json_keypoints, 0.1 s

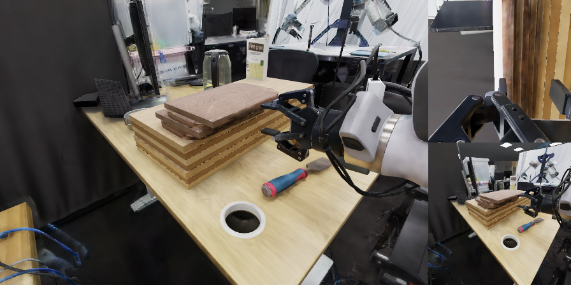R 427 177 172, 99 5 -11, -11 2 -99, 54. Camera 164 513 357, 70 -51 -50, -61 -79 -4
{"arm": {"points": [308.3, 170.5, 185.2, 431.5, 176.1, 209.1, 423.2, 177.6, 135.1]}}

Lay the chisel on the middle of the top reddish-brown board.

{"arm": {"points": [301.6, 183.7, 240.2, 426.4, 174.1, 249.3, 410.4, 182.4, 177.6]}}
